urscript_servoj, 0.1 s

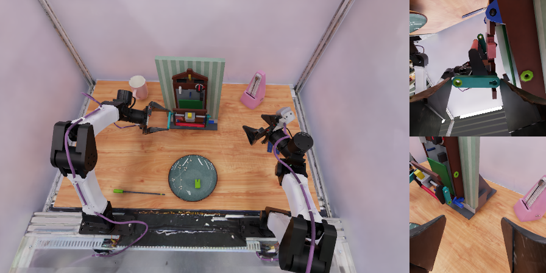R joints -11 60 28 37 -48 4, 335 -245 255, 80 59 4, 59 -80 0, 85. L joints -5 112 78 -31 60 -93, 392 103 168, 12 -88 -46, 93 -6 36, 74. Camera -120 -49 917, 50 -1 -86, 1 -100 2
servoj([-0.1894, 1.0435, 0.4895, 0.6403, -0.8321, 0.0650]) # right
rq_move(3) # right
servoj([-0.0908, 1.9542, 1.3554, -0.5420, 1.0502, -1.6285]) # left
rq_move(35) # left

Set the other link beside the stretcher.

rq_move(0) # right
servoj([-0.0971, 1.9445, 1.3363, -0.5052, 1.0396, -1.6664]) # left
rq_move(156) # left
